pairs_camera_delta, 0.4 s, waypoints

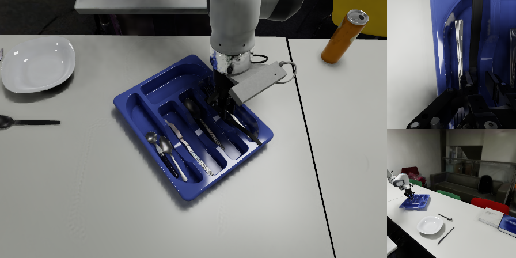R 89 -46 659, 6 59 80, -80 51 -32, 23. Camera 610, 1 -45 -89

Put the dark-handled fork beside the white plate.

position x=+12 y=+9 z=-8 rotation rx=-2.6 ry=+2.9 rz=-1.4 grip=-1
